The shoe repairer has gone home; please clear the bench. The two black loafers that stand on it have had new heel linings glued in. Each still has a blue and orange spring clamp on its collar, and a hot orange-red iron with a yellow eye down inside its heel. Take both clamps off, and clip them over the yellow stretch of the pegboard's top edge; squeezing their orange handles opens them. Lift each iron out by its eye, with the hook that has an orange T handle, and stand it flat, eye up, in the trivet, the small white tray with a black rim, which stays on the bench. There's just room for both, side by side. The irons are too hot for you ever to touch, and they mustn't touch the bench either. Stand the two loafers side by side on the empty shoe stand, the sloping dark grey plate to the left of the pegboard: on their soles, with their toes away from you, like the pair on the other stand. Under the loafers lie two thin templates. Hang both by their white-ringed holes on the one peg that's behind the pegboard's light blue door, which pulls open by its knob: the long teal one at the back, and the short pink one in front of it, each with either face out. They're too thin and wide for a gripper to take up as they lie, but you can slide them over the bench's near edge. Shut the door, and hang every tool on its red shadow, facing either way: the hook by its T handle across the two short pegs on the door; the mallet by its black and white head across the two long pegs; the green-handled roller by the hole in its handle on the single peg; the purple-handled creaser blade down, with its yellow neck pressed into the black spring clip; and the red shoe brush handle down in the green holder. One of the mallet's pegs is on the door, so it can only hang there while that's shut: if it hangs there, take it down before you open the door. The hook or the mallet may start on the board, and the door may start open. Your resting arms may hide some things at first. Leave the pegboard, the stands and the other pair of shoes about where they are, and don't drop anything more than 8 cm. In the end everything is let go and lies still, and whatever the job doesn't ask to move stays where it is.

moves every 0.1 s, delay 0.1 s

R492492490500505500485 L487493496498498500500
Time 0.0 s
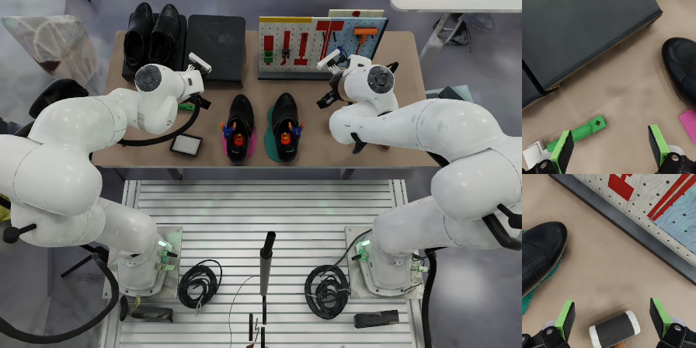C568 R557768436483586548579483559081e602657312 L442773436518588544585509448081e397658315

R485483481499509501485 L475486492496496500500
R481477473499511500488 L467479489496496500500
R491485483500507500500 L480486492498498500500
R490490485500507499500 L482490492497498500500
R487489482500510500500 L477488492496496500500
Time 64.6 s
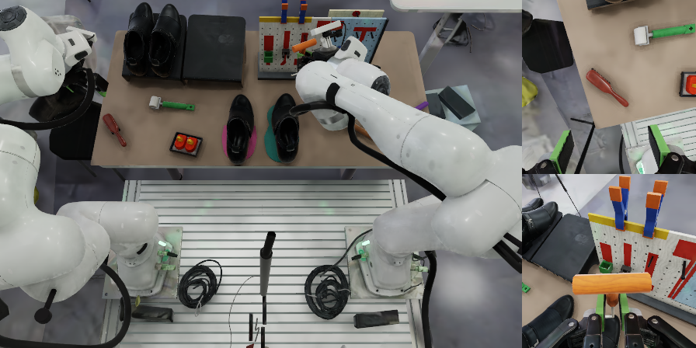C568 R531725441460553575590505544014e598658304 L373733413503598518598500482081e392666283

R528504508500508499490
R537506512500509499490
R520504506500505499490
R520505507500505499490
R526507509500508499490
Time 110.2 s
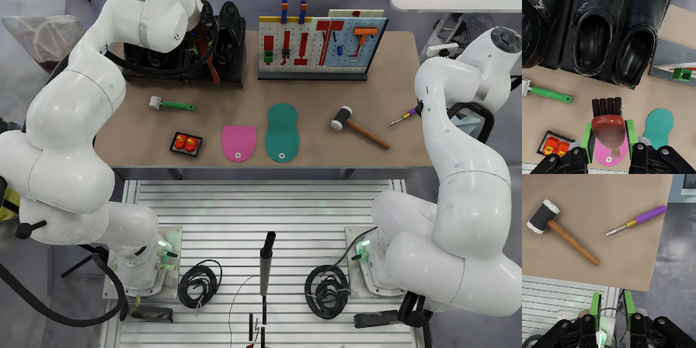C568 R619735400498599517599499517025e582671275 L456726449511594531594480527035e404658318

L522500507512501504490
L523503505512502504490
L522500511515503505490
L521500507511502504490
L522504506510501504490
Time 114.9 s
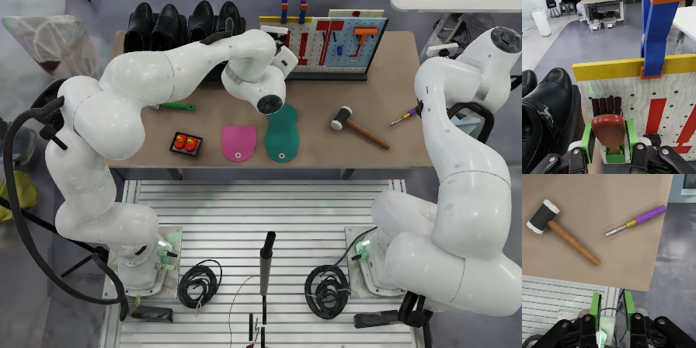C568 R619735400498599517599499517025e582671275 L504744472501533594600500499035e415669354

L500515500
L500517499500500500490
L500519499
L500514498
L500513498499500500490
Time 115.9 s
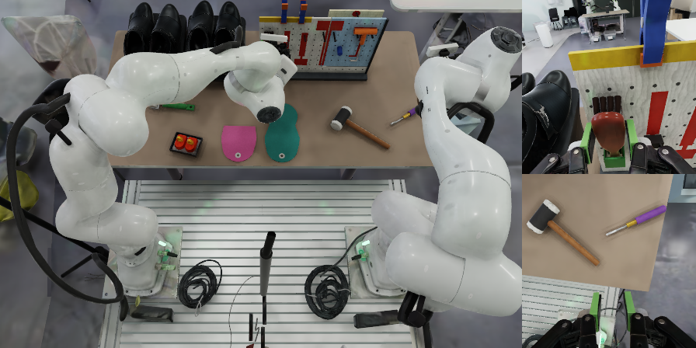C568 R619735400498599517599499517025e582671275 L504747472501526596600500499035e417670357

L499522497496500500490
L500522497496500501490
L499522497496500501490
L499522497495500500490
L500521497495500500490
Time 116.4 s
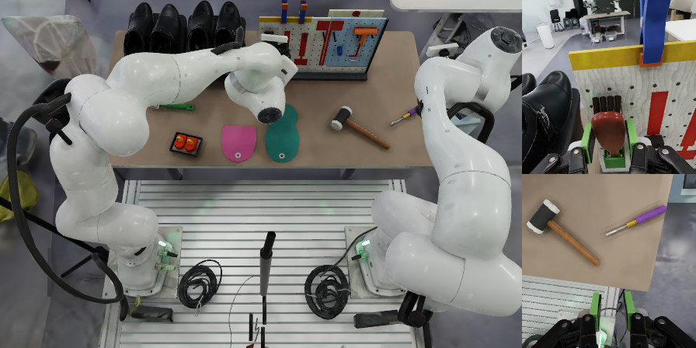C568 R619735400498599517599499517025e582671275 L504747472501526597600500499035e417670357

L500521497495500500490
L500521497495501500490
L500521497496501500490
L500521497496501500490
L500521497496501500490
L499521497495500501490
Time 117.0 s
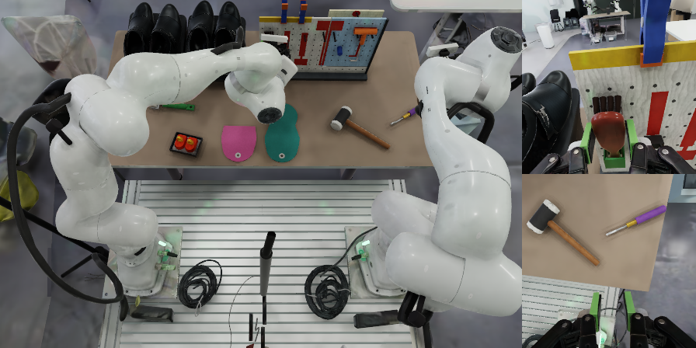C568 R619735400498599517599499517025e582671275 L504747472501526597600500499035e417670357

L499521497495500501490
L500500500500500500490
hold
hold
hold
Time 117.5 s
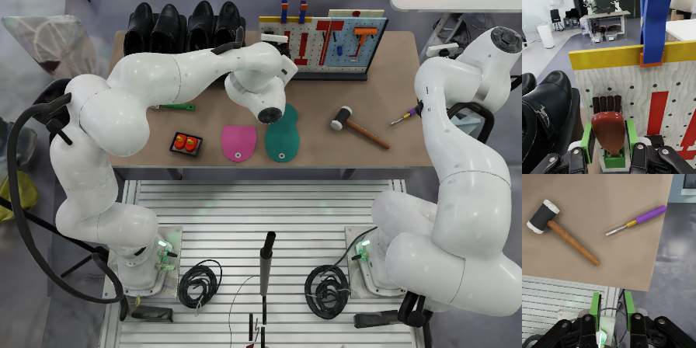C568 R619735400498599517599499517025e582671275 L504747472501526597600500499035e417670357

hold
L500497499
L500494499
L500490498
L500487498
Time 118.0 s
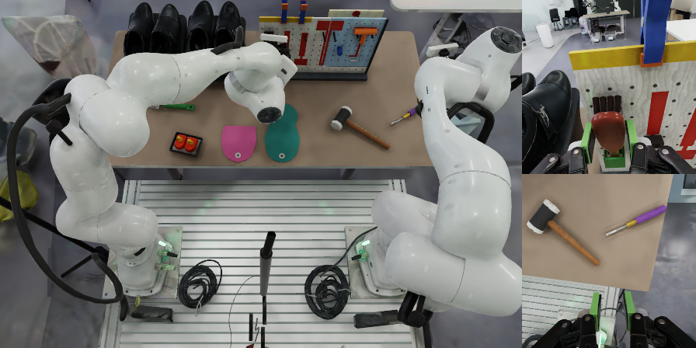C568 R619735400498599517599499517025e582671275 L504747472501527596600499499035e417670356

L500487498
L500487498
L500487499
L500487499
L500487499
L500487499
L500487499
L500487499
L500487499
L500487499
L500487499
L500487499
L500487499
L499486499502500499490
L498484498502500497490
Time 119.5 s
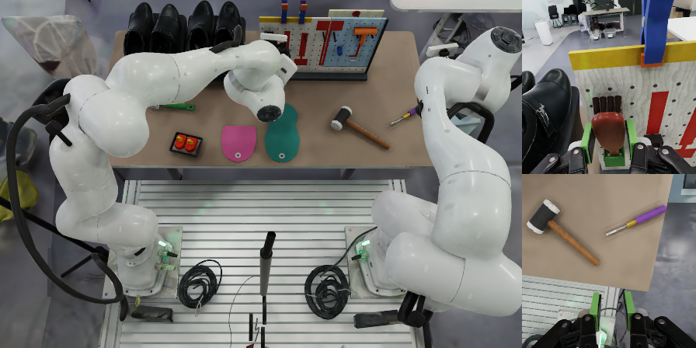C568 R619735400498599517599499517025e582671275 L504747472501528596600499499035e417670355

L497483498502500496490
L497483498503500497490
L499492498
L499503500499500501490
L502499500499499504490
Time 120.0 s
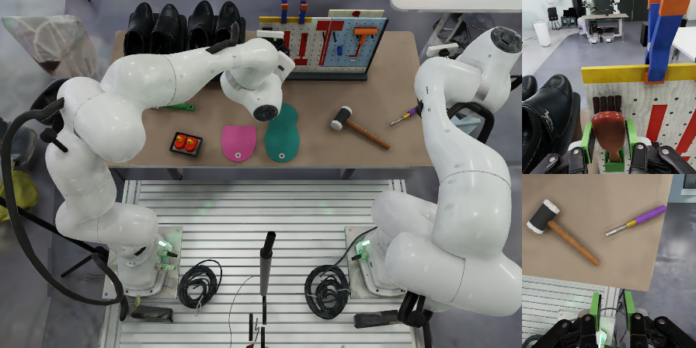C568 R619735400498599517599499517025e582671275 L503743472503526597600495499035e416668353

L504496499500499506490
L503497499500499504490
L501501500
hold
hold
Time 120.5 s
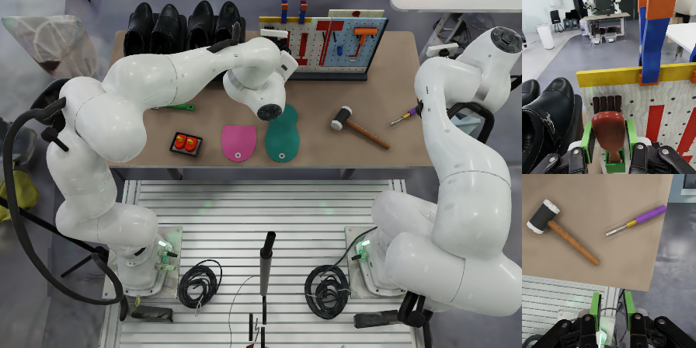C568 R619735400498599517599499517025e582671275 L504742471501526597600499499035e416668353

hold
hold
hold
hold
hold
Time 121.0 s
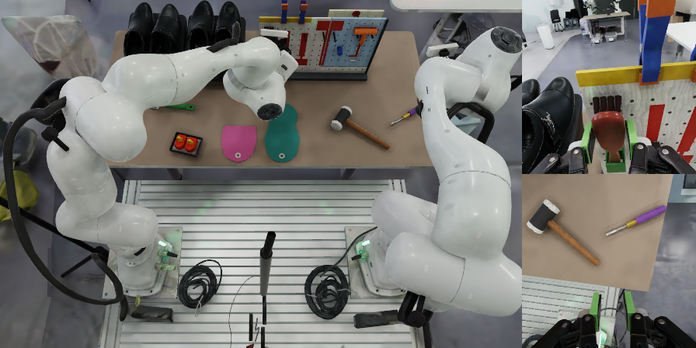C568 R619735400498599517599499517025e582671275 L504742471501526597600500499035e416668352

hold
R500500500500500500530 L500489498
R500500500500500500530 L500478497
R500500500500500500527 L500471490
R500500500500500500519 L499474484
R500500500500500500511 L498485474498500505490
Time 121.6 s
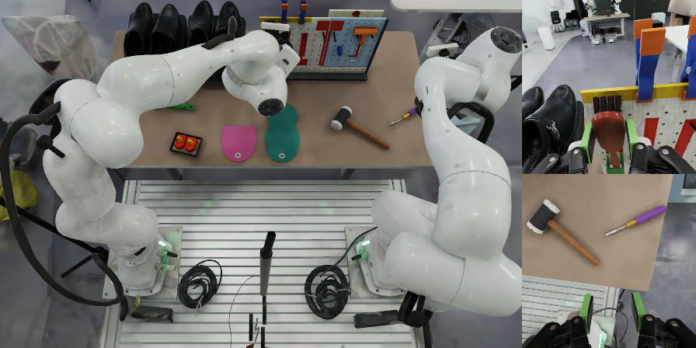C568 R619735400498599517599499517051e582671275 L505732468501526597600500499035e415665347

L497489468496500510490
L497495475494501514490
L496498487494502517490
L496503494492504516490
L498502493490505515490
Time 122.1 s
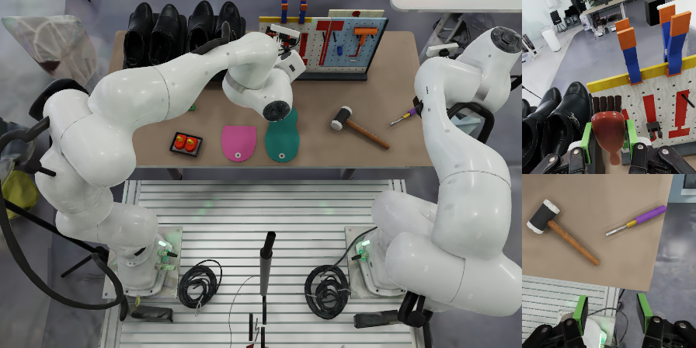C568 R619735400498599517599499517054e582671275 L504730458496536593597525494035e414662338

L499499491489508513490
L497499491489510511490
R485500506502495503500 L497501492490511508490
R471500511503490507500 L496501493491510506490
R468500512503490508500 L498500493492509505490
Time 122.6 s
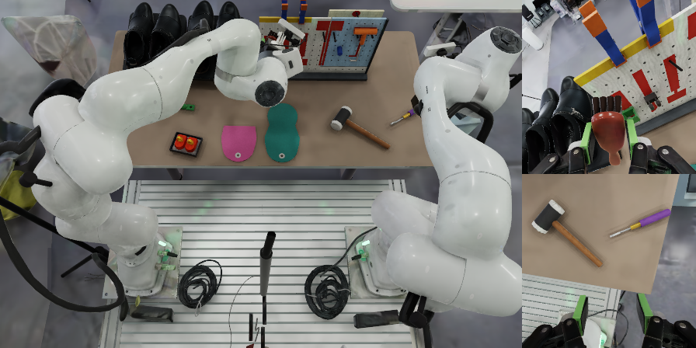C568 R613735402492598519597503524054e584671275 L504730454504552585587539472035e413661333

R471500511503490507500 L498500493493510503490
R469498513503488507500 L498500493493511502490
R469498512503489507500 L497501494494511501490
R471499512503490507500 L497500495494511500490
R470499512503489508500 L498500494494512499490
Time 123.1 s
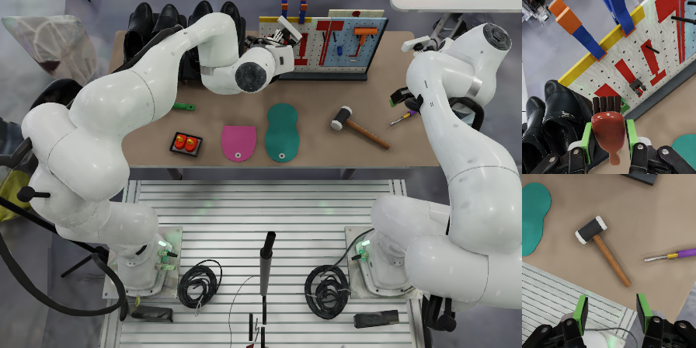C568 R598735408477595520589513543054e592668277 L504730452518562576578538451035e411660329

R470499511503490507500 L498500494494511499490
R471499513503490507500 L498500494495511499490
R468499513504489508500 L500500492495513499490
R469498512503490507500 L498500493495512498490
R471499512504490507500 L497500494495511497490
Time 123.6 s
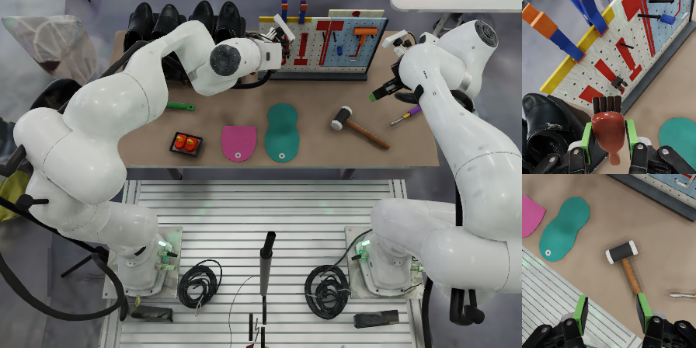C568 R581735413461590519577521561054e599665282 L503731449535568564566531431035e409659327

R468498512505489508500e518493513 L499500493495512497490
R469499512505490508500e518494514 L499499493495512497490
R470499513505491507500 L498499494496512496490
R468498513506490507500 L499499493496513495490
R469498512505491507500 L500499494496512495490
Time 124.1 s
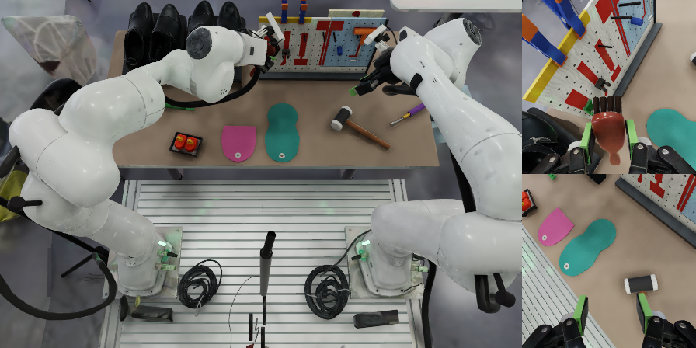C568 R565734419446582518561523576054e605662289 L503732447551570550551522417035e407659326

R469499513505491508500 L499497495497512495490
R469498513507491508500 L499497495497512494490
R469499512507492507500 L499499495497511494490
R469499512507492507500 L499499496497512494490
R468498513507491508500 L500497495497512494490
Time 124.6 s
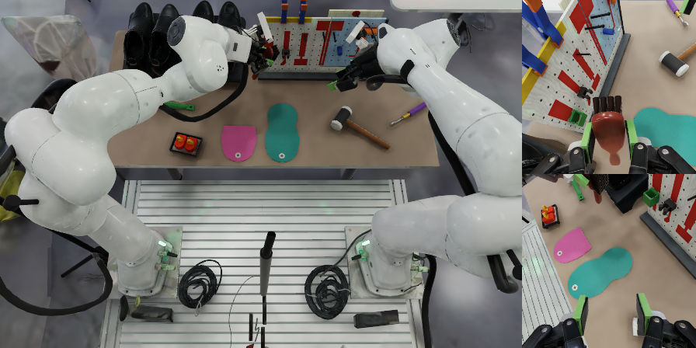C568 R549734424434573517545521587054e607659299 L503731444566567533534513407035e405659327

R471499514507492508500 L500498496497511493490
R470499513507492508500 L499499497498510493490
R468497512508492508500 L500500496497512493490
R470498512508493508500 L499499496497511494490
R470499513508493508500 L499499497497510493490
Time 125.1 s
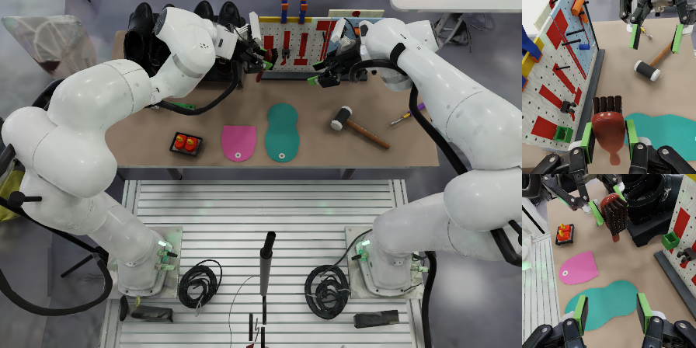C568 R533734430422561514528514595054e607657310 L503731442579560514514505401035e404659330

R471498512508492508500 L500499496498510492490
R472498512507493507500 L499500496498510493490
R483499508504496504500 L498499500498505496490
R487498505503497504500 L499498499498504497490
R487496504504496504500 L501499497499504496490
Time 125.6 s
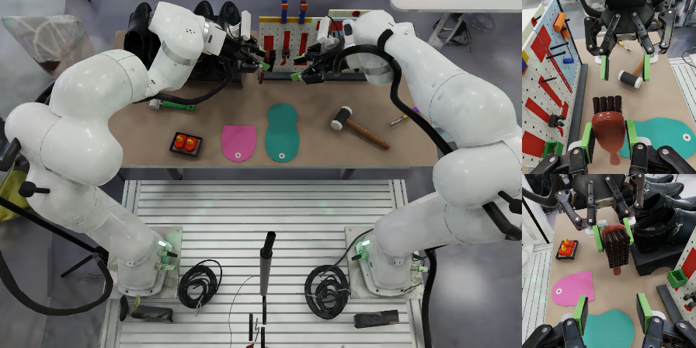C568 R521733434415551512517506598054e604657320 L504731440585552501501501400035e405660334

R485498506504496504500 L499500498499505496490
R488500506502497503500 L498500500499503497490
R491498504502498503500 L499499499499503498490
R493498503502498502500 L499499500499502498490
R492499503502498502500 L499500500499502498490
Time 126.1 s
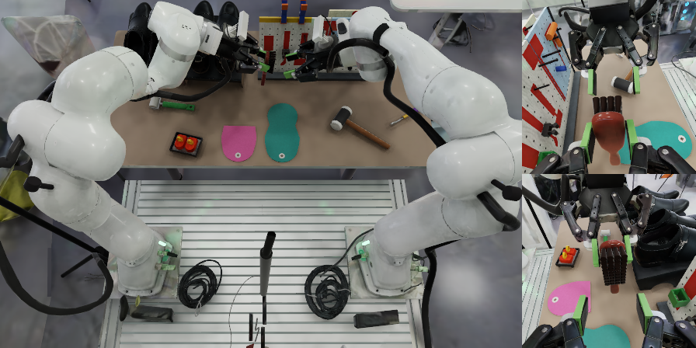C568 R516733436412546510512502599054e602657324 L504731439588548495494500400035e406660336

R492499503502498502500 L499500500499502498490
R493499503502498502500 L499499499499502498490
R495499502
R497499501
hold
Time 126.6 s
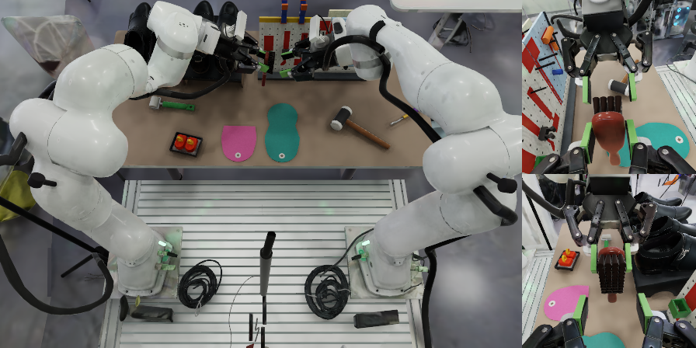C568 R513733437411544509509500600054e600657327 L503731439589546492491499400035e406661338

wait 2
R491503501
R483507502
R486507503
R489506504
R491503503
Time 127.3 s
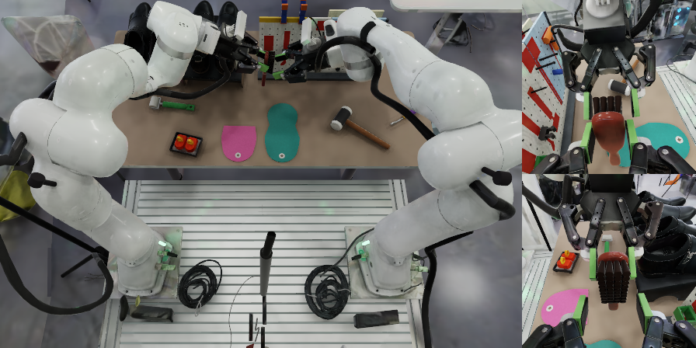C568 R508735438411544508509500600054e598658329 L503731439589546492491499400035e406661338

R487506502
R491504502
R495502502
R495501502
R493503501
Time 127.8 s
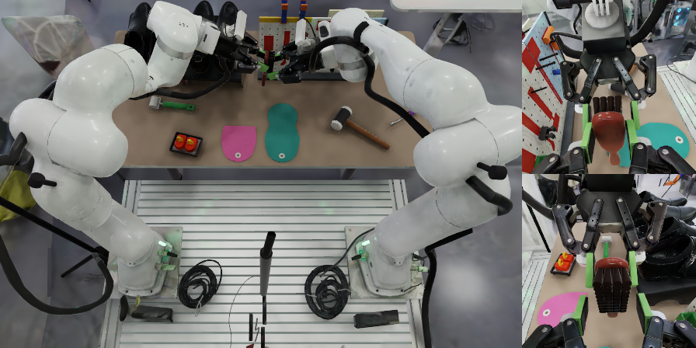C568 R504737438411544508509500600054e597658332 L503731439589546492492499400035e406661338

R492504502
R493503502
R493503502
R496502501
hold
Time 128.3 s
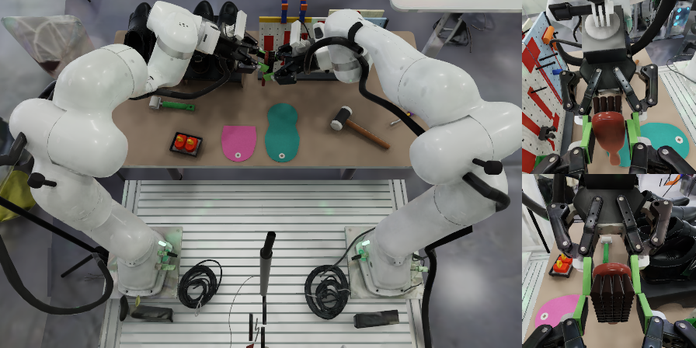C568 R501739438411544508509500600054e595658333 L503731439589546492492499400035e406661338

hold
hold
R500499501500501500460
R500499500500500500460
R500499499500500500460
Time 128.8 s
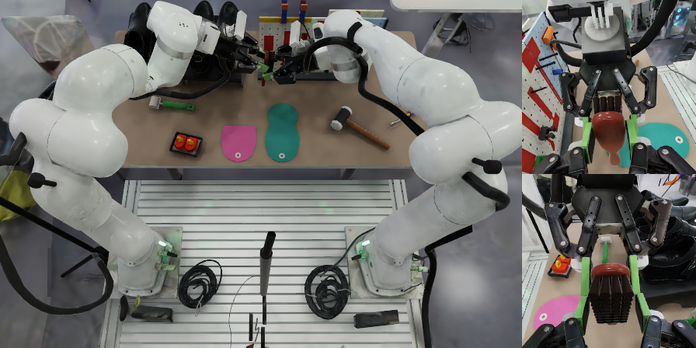C568 R501739439411544509510499600043e595658333 L503731439589546492492499400035e406661338

R500499499500500500460
R500500500500500500466
R500500500500500500469
R500500500500500500469
R500500500500500500469
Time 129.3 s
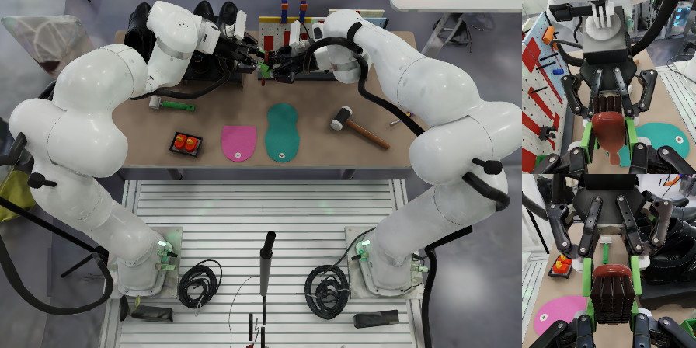C568 R500739439411544509509500600031e595658333 L503731439589546492492499400035e406661338

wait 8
L500500499500501500514
L500500499500501500513
L500500500500501500513
L500500502500500500507
L486494504
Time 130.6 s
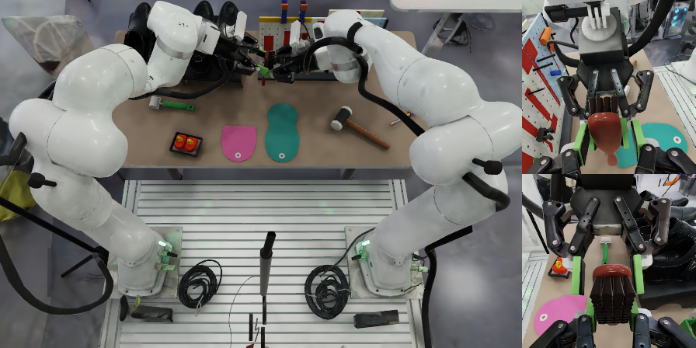C568 R501739439411544509510500600031e595658333 L503731438589545491490499400048e406661337

L473487504
L476487502
L477491495500500506500
L476496492501500511500
L476492494502499509500
